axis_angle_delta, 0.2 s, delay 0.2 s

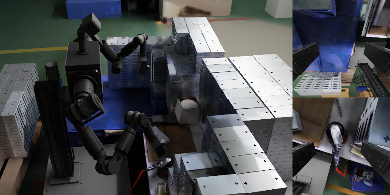R 374 -323 183, 33 11 -94, 29 -96 -1, 86. L 361 410 255, -6 -1 -100, 2 -100 1, 86. Camera 132 -1553 1416, 11 82 -56, 99 -13 0

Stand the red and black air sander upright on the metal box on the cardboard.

right position: 2.8 1.9 -4.2; rotation: 0.02 -0.79 0.61 2.6
left rotation: -0.95 0.17 -0.26 0.1
